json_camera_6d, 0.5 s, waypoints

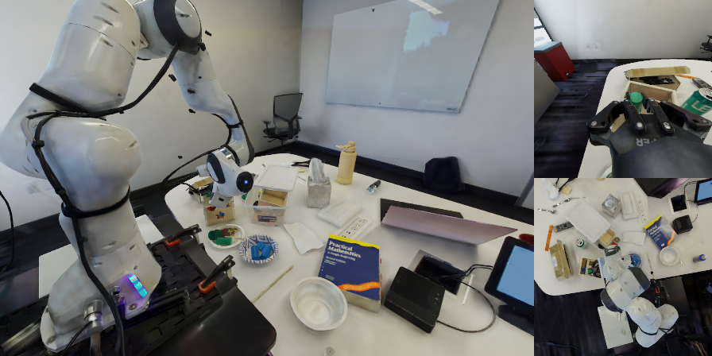R -267 50 977, -58 10 81, 76 -30 58, 30. Camera 631, -2 -90 -44
{"arm": {"position": [-0.267, 0.050, 0.977], "rotation": [-0.300, -0.949, -0.097, 0.755, -0.298, 0.584], "gripper": 0.030}}

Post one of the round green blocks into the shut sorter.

{"arm": {"position": [-0.262, 0.057, 0.965], "rotation": [-0.299, -0.949, -0.099, 0.756, -0.299, 0.583], "gripper": 0.000}}
